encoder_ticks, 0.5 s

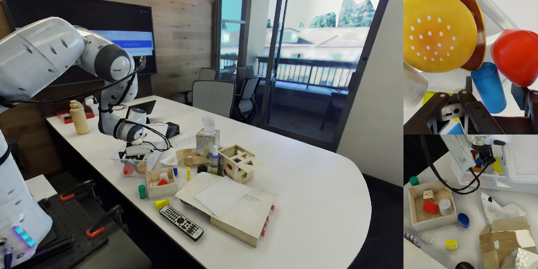R joints 0 59 24 -110 -14 163 -45, 488 297 25, -13 25 -96, -93 30 20, 51. Camera 35 -595 647, 70 58 -43, 64 -77 -1
2046,2724,2317,792,1892,3904,1530,51

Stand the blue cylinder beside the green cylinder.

2059,2729,2304,793,1882,3929,1537,50
